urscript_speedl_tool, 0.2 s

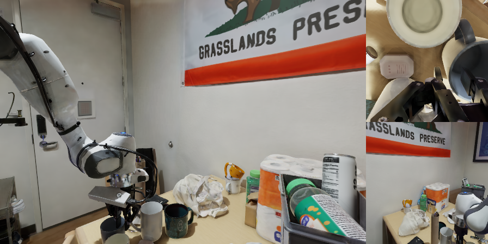R -222 456 614, -5 100 2, -95 -5 30, 32. Camera 545, 0 12 99, 100 0 0

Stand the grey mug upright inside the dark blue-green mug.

speedl(in_tool([0.000, 0.000, 0.030, -0.02, 0.01, 0.01]), a=5)
rq_move(161)
